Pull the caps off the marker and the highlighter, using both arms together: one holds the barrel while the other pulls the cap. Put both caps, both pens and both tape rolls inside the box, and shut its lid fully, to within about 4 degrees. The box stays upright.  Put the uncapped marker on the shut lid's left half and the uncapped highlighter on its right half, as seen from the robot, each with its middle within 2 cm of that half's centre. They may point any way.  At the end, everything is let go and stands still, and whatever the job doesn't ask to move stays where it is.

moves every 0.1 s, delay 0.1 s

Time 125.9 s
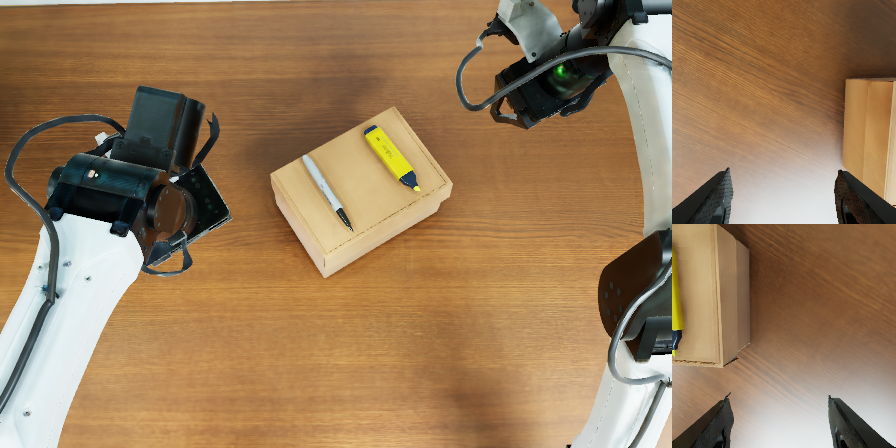C569 R554678357472595513583517553046 L462679323501596530584484552048

hold
hold
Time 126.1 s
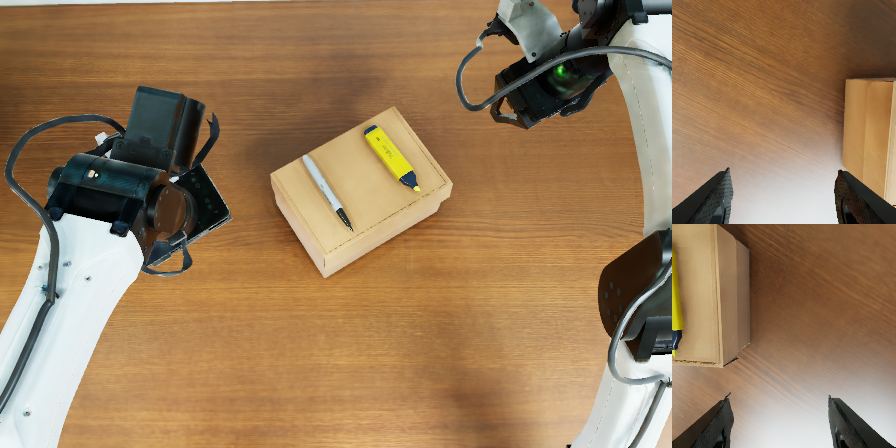C569 R554678357472595513583517553046 L462679323501596530584484552048

done
